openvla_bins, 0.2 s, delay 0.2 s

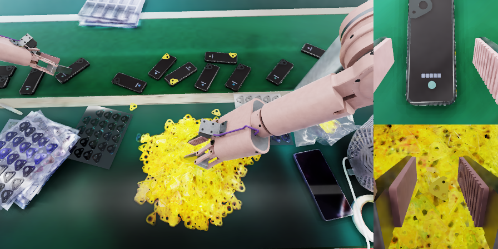R 13 58 431, -52 31 80, 23 -84 48, 32. L -401 -190 605, 37 -1 93, 76 58 -30, 60. Camera 497, -1 -44 -90

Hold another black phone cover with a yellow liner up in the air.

115 93 144 140 130 154 104 128 128 128 128 128 128 194
